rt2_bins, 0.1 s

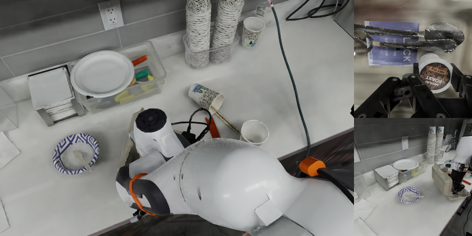R 388 -10 41, 0 -1 -100, -71 70 -1, 45. Camera 99 131 907, 42 -31 -85, -58 -81 0

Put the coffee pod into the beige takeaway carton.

0 128 128 128 128 128 128 225
